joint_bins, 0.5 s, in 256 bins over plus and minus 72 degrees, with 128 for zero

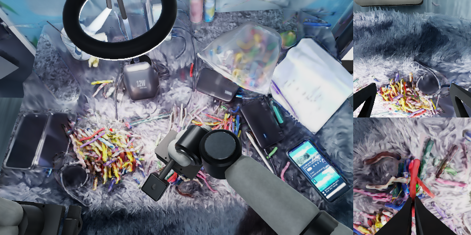R joints -44 30 -59 -86 -37 -11 -76, 452 -54 45, -6 4 -100, 57 82 0, 3. L joints -22 79 -28 -140 -34 -47 -77, 306 174 154, 3 -2 -100, 2 100 -2, 89. Camera 310 -79 683, 38 6 -92, 5 -100 -5

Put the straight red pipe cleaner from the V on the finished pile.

121 121 125 117 129 155 120 0 128 128 128 128 128 128 128 253
